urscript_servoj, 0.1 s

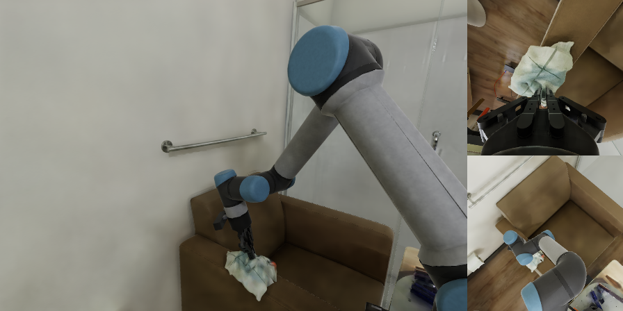R joints -192 -49 104 -129 -102 -39, 535 -33 -65, -31 -14 -94, 47 -88 -2, 9. Camera 150 542 448, 62 -75 -23, -77 -64 2
servoj([-3.3578, -0.8514, 1.8220, -2.2591, -1.7775, -0.6798])
rq_move(227)

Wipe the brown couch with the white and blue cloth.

rq_move(128)
